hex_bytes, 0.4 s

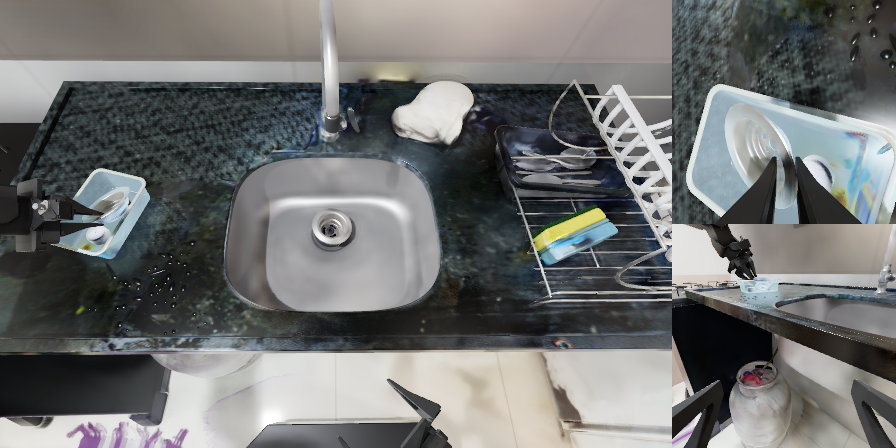R 55 561 -9, -71 -1 71, 71 0 71, 99. L -393 512 274, 50 79 37, 4 40 -92, 14. Camera 553, 1 89 46, 100 -1 0

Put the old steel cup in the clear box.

80080080080080080000280F7FB7FA7FD826806C19
